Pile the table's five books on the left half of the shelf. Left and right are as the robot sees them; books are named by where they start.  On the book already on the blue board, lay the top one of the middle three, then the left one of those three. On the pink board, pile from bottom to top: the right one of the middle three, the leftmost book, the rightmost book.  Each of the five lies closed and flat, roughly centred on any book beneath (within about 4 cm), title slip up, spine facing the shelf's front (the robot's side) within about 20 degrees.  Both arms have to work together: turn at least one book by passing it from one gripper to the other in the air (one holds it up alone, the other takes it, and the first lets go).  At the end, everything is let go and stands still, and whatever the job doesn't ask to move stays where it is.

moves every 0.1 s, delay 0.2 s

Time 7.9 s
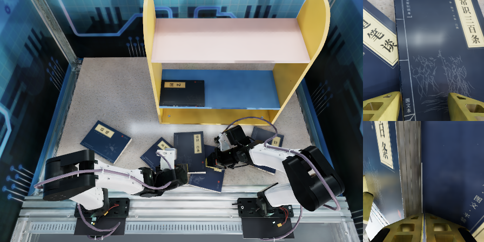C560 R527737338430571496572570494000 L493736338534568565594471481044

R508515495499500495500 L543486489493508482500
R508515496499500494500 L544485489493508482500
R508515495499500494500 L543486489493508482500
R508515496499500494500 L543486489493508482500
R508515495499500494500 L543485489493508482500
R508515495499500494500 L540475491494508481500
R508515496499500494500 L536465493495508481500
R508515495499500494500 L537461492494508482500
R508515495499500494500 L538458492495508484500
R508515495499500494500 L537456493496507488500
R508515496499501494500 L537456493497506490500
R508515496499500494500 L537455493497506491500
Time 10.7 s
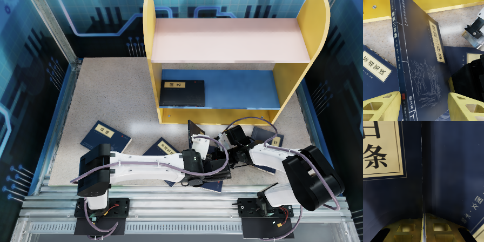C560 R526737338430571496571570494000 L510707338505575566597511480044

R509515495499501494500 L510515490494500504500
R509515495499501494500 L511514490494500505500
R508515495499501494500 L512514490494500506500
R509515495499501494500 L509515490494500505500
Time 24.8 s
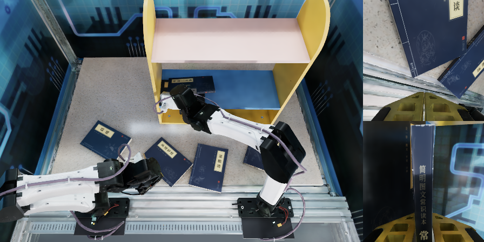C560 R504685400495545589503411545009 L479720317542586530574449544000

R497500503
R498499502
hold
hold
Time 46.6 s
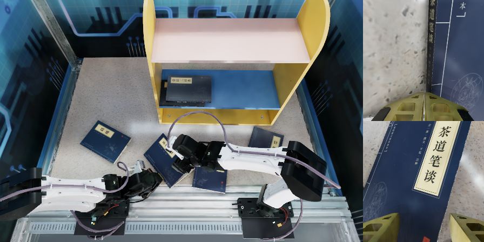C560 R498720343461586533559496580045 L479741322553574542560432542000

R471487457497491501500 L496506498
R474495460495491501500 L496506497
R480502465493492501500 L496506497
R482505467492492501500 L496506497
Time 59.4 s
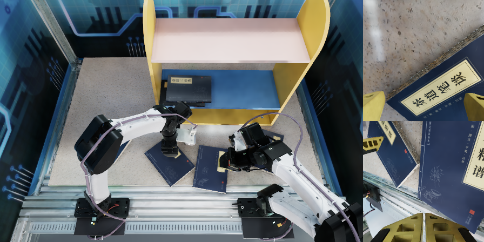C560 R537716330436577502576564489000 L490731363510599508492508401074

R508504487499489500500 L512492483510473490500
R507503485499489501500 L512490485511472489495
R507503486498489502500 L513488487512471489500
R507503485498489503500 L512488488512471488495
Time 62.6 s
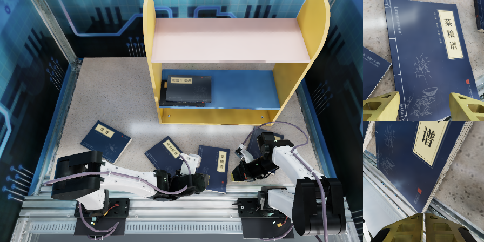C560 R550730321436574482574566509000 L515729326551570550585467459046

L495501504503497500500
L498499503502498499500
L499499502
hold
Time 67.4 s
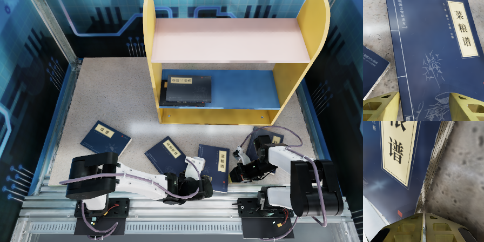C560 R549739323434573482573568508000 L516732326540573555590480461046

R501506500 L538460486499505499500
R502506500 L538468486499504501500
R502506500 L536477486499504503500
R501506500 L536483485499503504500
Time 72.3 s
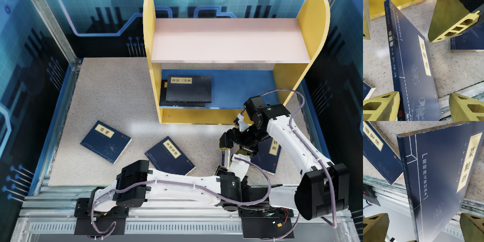C560 R544708339449584483585548479067 L539707324518571568591515461046

R499524513504503497500 L494519491494501507500
R503516512504502498500 L494519491494501507500
R516504509504501498492 L493504494497500506500
R528498505503501498492 L492490497500500506500
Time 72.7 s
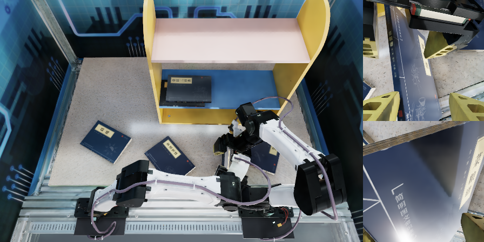C560 R542717339449584482585546475068 L539707324518571568591515461046

R526497502502500497495 L492490496500500505500
R526496494501498497490 L479484496497500498500
R526494490500496497490 L465480497495500492500
R522494491500497497494 L467478499495500491500
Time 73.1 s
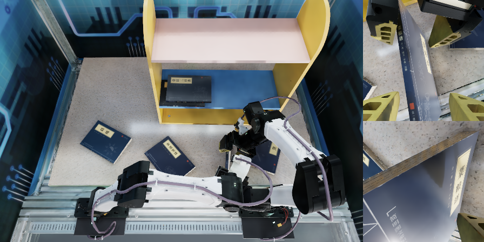C560 R547718342448585486584547473058 L539707322517572567590516460046

R517494491500497497495 L472467501495500483500
R512493491500496497500 L475469503494500479500
R511492493500497497500 L470479504494499482500
R510492494500498497500 L483481503496500486500
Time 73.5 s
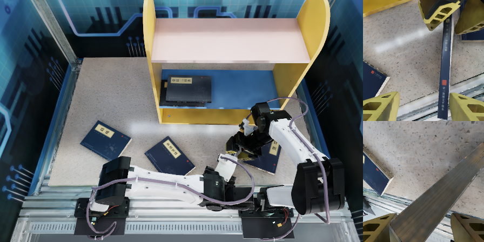C560 R551717341448585486584547474048 L527705321521574564591510459046

R508492496500498497500 L499482504498499488500
R506491497500498497489 L503487505499499492500
R504491499501499497489 L500491505499499496500
R504491500501499497460 L498491506499499497500
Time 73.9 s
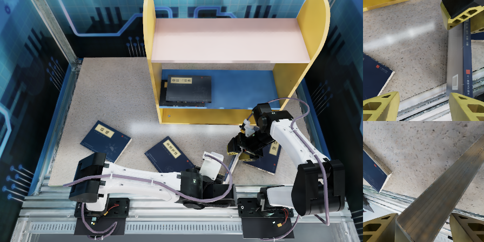C560 R552716339449584485585547475044 L522703321529574561591499458046

R504491501502499497464 L497490506499499497500
R505491502502499497484 L497490505500499497500
R503489502502499498491 L497491503
R503484502502499499491 L499494501
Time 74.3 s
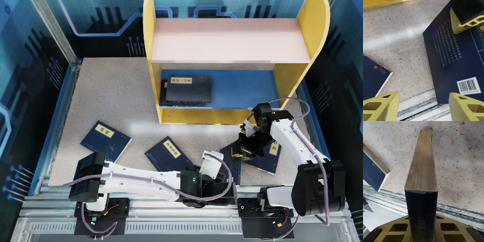C560 R552716339450585484585546475010 L522702321529574561591497459046

R503480501501500499491
R504476500
R506475497
R507476496
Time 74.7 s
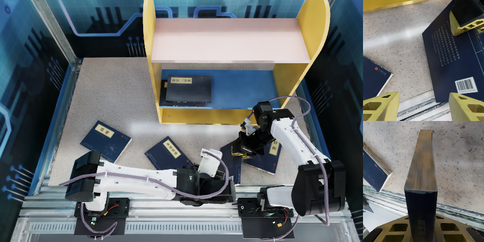C560 R552714340450585485585546475010 L521700322531573561591495459046

R507478495
R507480495
R507480495
R507480495
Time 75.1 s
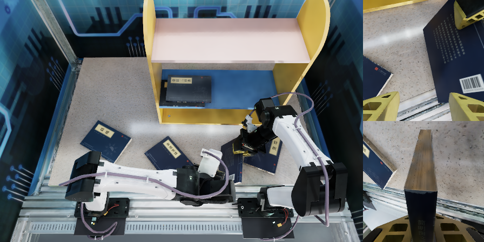C560 R553710340450585485585546475010 L521700322531573561591495459046

R507480496
R506484495
R505487495
R505489495
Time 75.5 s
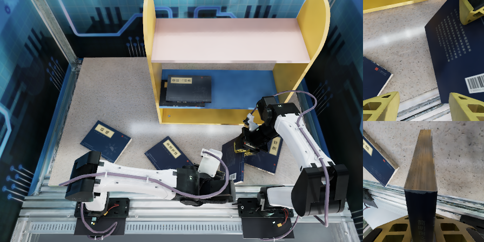C560 R554707340450585485585546475010 L521700322531573561591495459046

R504489496
R504489497
R504489497
R504491498
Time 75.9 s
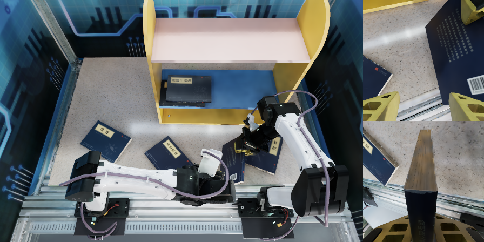C560 R554707339450585484585546475010 L521700322531573561591495459046

R503495498
R502499498
hold
hold
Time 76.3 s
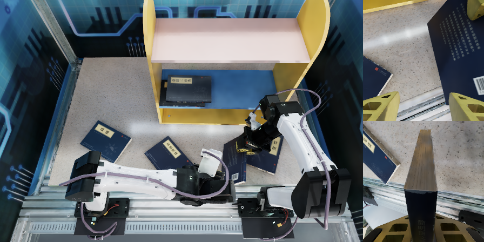C560 R555704339451586485586545476010 L521700322531573561591495459046

hold
hold
R499486502503497498491 L491506502498502504500
R498472502506494497491 L482511505496504508500
R496468501510489495491 L475514506494506511500
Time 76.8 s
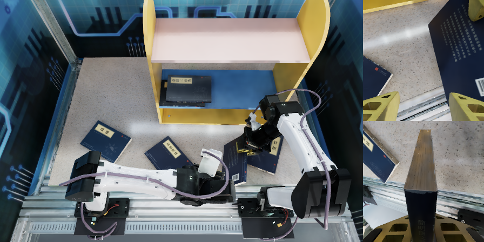C560 R555704339451586485586545476010 L521700322531573561591496459046

R494473497511485493491 L473510504491507511500
R494480493512482491491 L473506500490509510505
R496483495514481490491 L471507498490510511505
R497484498516481490491 L469511498489510512505
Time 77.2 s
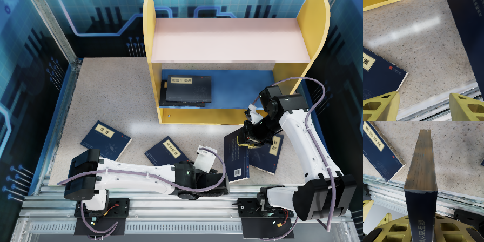C560 R554694341456589491590543490010 L515706326524578558590504457047

R497484500517481490491 L468513498489510513500
R497483502517481490491 L467513498489510514500
R496483504518481490491 L466512497489510514500
R496483505519482490491 L466511496489510514505
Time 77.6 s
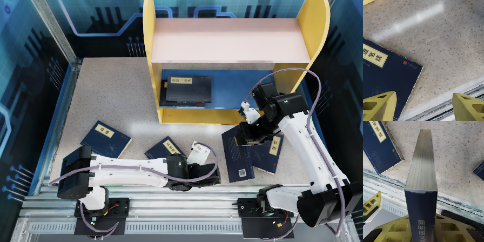C560 R552687341465594497593535514010 L507709329519584551586511451052

R496483506520482489491 L465512496488510514505
R496481507521482489491 L464513496487511513506
R496479509521483489491 L463513496486511511500
R496479510522483490491 L463513496485512509505
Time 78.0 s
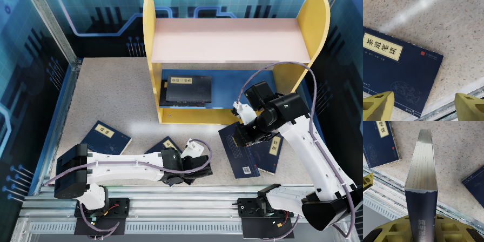C560 R550681341474596506590522537010 L498714332511589544581518444058

R496478510523484490491 L464512495484512507500
R495478510523484490491 L465513495484513505505
R494476511524484490491 L467514495483513503500
R494475513524485490491 L470514495483514502505
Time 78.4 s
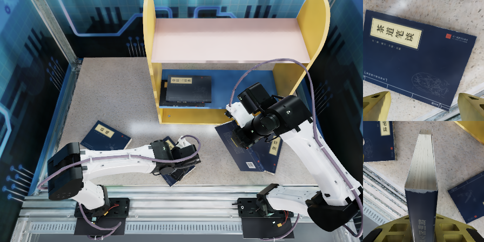C560 R548675341480596518582506556010 L486719335505594534575519437064

R494474514525485490491 L473513496483514500500
R494473514526485490491 L475513495483515499505
R494472514526486491491 L476513495483515498500
R493469514527487491491 L477512496483515498505
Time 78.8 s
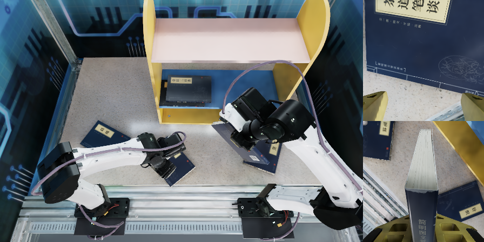C560 R545668341485594532570487571010 L473725338500598521569515429070

R493467515528488492491 L478512497483515498500
R492466516529489492491 L488507494487512497500
R492465516529490492491 L498504491491510496500
R491462516530490493491 L505502488493507496500
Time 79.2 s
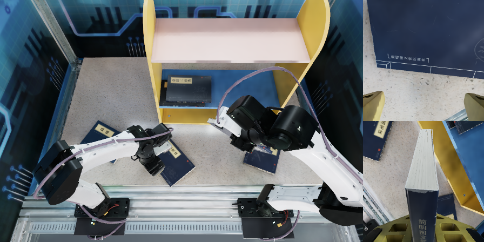C560 R543661341487587547554467578010 L463729341498600509562508422075

R490460516531490493491 L506501488494505496500
R489459517531491494491 L507500489494503496500
R488457517532492495491 L506500489494502497500
R487452518532493497491 L505500491495501497500
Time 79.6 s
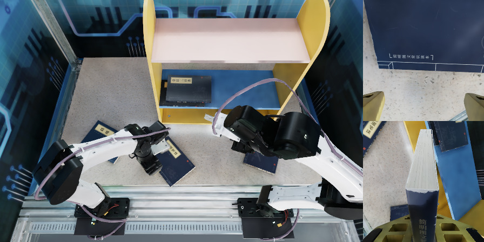C560 R541654341487578562535445576010 L463730341499600506558506418075

R485448518533494498491 L503500493497501499500
R483444519534495500491 L501500495
R482443518535496500491 L500500497
R481441518535497501491 L499500498
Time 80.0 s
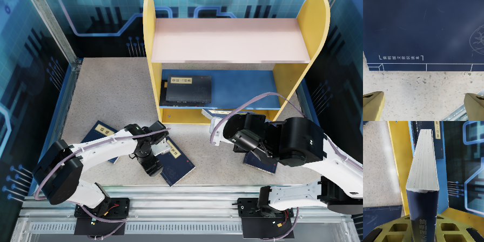C560 R538645342485564575517427566010 L464730340503600503557501418075

R482438517535498502491 L498500498
R482435518534500503491 L498500498
R482434518533502503491 L498500498
R484445515527504504491 L498500499
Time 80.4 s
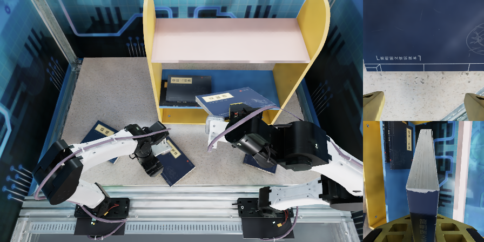C560 R534633345480544588505411545010 L464730340503600503556500417075

R483447518524506505491 L498500499
R483446521523508505491 L498500500
R486453519519508507491
R483463528513511506491
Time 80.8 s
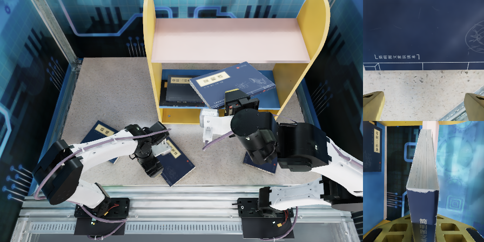C560 R529621348479524595498403524010 L464730339502600502556500417075

R480473535508514506491
R482478531506512507491
R482482532503512509491
R482488535501513509491
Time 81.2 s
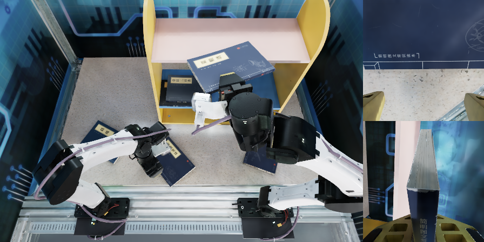C560 R526614356487515598495401515010 L464730339502600502556500417075

R488485535501514511491
R485495536499513510491
R482504537497512507491
R484504533498511507491
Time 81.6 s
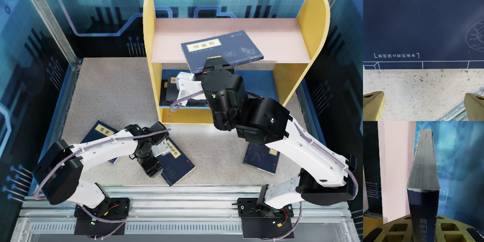C560 R521612367499517599496402517010 L464730339502600502556500417075

R481509534500508507491
R480512534501506507491
R483507527503505509491
R479506529504503510491
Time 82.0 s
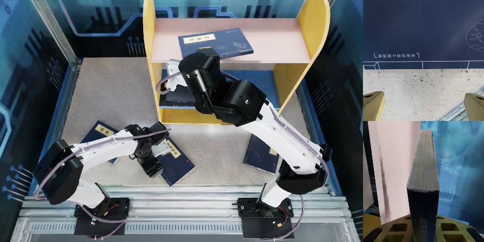C560 R517616377508522597495403522010 L464730339502600502556500417075

R476503529506502512491
R478500528507502513491
R477502527507502512491
R478503524506501511491
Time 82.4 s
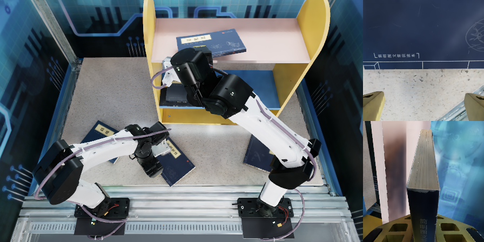C560 R514621385511525596494403525010 L464730339502600502556500417075

R479503523506501510491
R481503521506501509491
R482503519505501509491
R483503517505501509491
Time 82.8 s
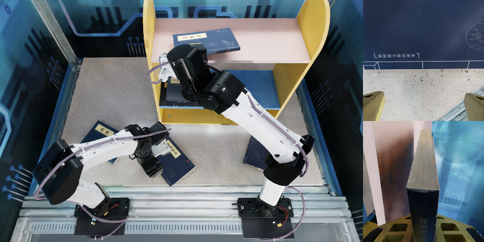C560 R511624390511525596496403526010 L464730339502600502556500417075

R484503516504501508491
R485503516504501508491
R484504516503501508491
R484505515503501507491
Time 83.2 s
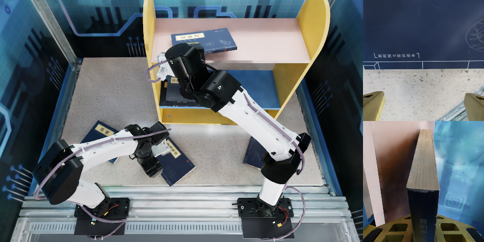C560 R510625392511526596497403526010 L464730339502600502556500417075

R485505513503501507491
R487504511503501506491
R487504511503501506491
R487504510503501506491
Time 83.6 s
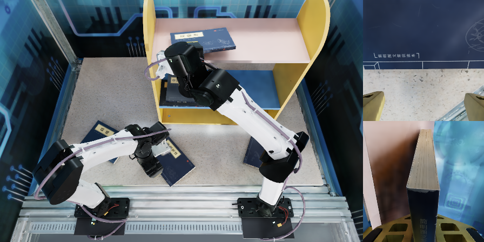C560 R510626393510526596498403526010 L464730339502600502556500417075

R487504510503501506491
R488503509503501505491
R491502507502501504491
R494501504
R498500501
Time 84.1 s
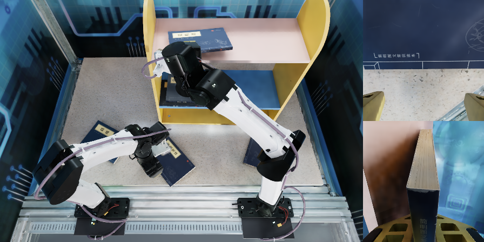C560 R507627395510525596502403524010 L464730339502600502556500417075

hold
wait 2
R499495500499495500516
R499490501497490499516
R499488502495485499527
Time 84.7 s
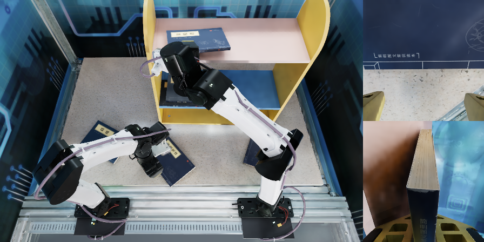C560 R506627396510524597504403524011 L464730339502600502556500417075

R499491502492482496514
R499495499490481495507
R498501497489481493500
R497507495487480492500
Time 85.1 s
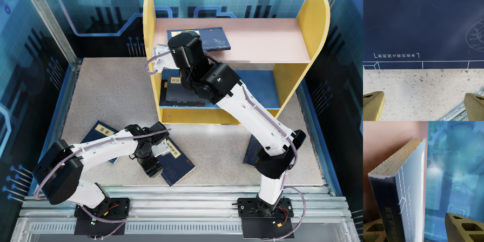C560 R506623398499528596502404528038 L464730339502600502556500417075

R497509494487480491500
R498508493489485493500
R499509491491489493500
R499511479491493494500
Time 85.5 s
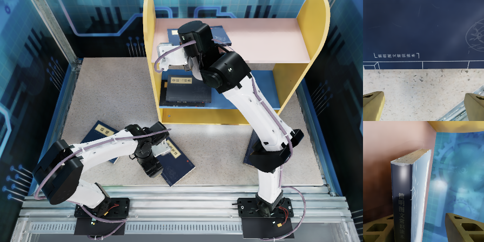C560 R505623399485537592493407537038 L464730339502600502556500417075

R500512470492495494500
R502510462492497495500
R502506457493498496500
R505504463493499496500
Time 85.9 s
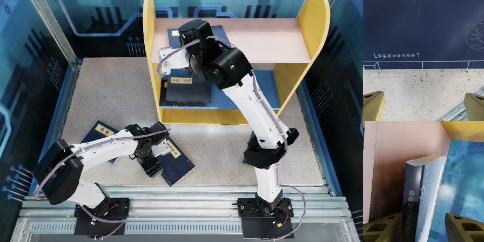C560 R504627397482545587486411543038 L464730339502600502556500417075

R511501473494501497500
R515503480495502497500
R511511485494502496500
R507518483494502495500
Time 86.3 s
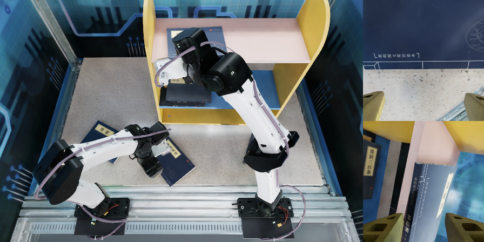C560 R503628389480550584483414547038 L464730339502600502556500417075

R508511477497501498500
R513503463499501500506
R519493452500502503506
R519493449
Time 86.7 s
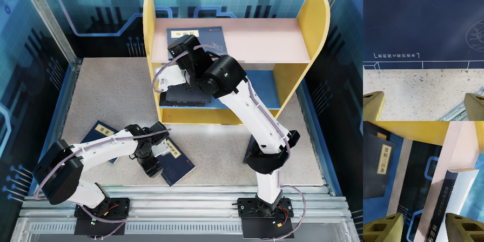C560 R503636387484556581479418553040 L464730339502600502556500417075

R523496454498505505500
R529503457495508506500
R531511465491512508493
R529517471488514510493
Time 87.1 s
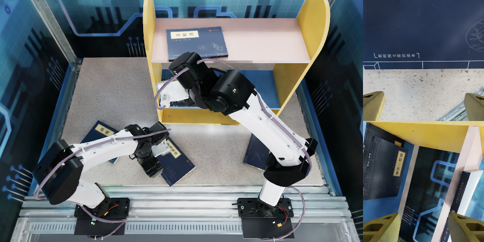C560 R504637373481558579481419555044 L464730339502600502556500417075

R528522477485515512490
R526527478483515513494
R525527477481514515491
R524526476481514517494
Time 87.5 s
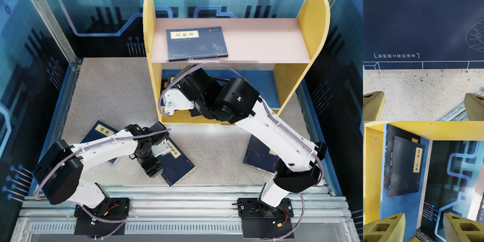C560 R509644367485566574495425566033 L464730339502600502556500417075

R525525478481515517491
R523525478481514517494
R520525478480514518491
R518525478480514518494
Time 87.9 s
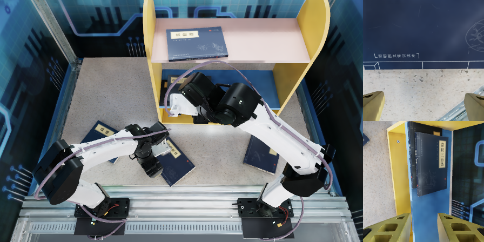C560 R514655363486576563513438577022 L464730339502600502556500417075

R516524479481514519492
R514522479482513520495
R512521480483513520494
R509519481483513520500
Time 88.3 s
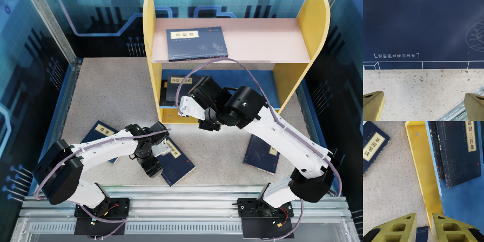C560 R521666359485586549532458585011 L464730339502600502556500417075

R507518482484514520494
R506519482483514520500
R506518482484515519500
R506516483484515518500
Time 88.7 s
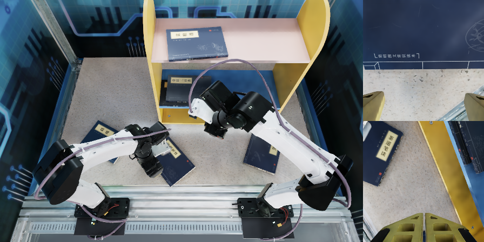C560 R526676356480591536550478584000 L464730339502600502556500417075

R505515483484516518500
R505515484484516517500
R505516483483516517500
R504516483483515517500
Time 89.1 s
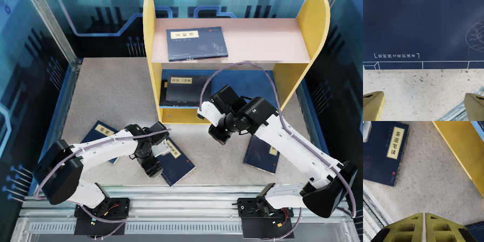C560 R530685352473593524566499575000 L464730339502600502556500417075

R504516483483515517500
R504516482484515517500
R503515482484515517500
R503515483484515517500
